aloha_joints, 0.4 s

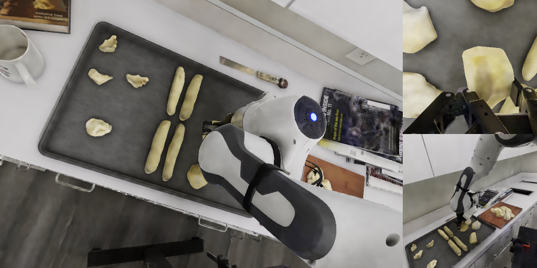R joints -11 27 4 -125 11 159 -13, 587 -63 69, 14 8 -99, 9 99 10, 44. Camera 449 200 724, 19 -32 -93, -7 -95 32
[-0.191, 0.474, 0.068, -2.184, 0.187, 2.780, -0.228, 0.51]

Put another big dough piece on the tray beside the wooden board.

[-0.171, 0.553, 0.051, -2.139, 0.172, 2.822, -0.212, 0.05]
